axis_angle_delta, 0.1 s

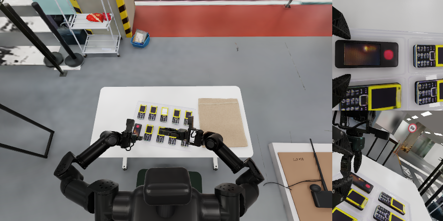R 413 48 166, 26 93 -27, 49 -37 -79, 41. L 408 247 19, 34 -6 -94, -14 -99 1, 67. Camera 66 -10 1243, 42 3 -91, 3 -100 -2

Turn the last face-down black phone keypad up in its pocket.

right gripper: 4.2
left position: -0.1 0.3 -0.3; rotation: 0.67 0.07 0.74 0.6; gripper: 4.8
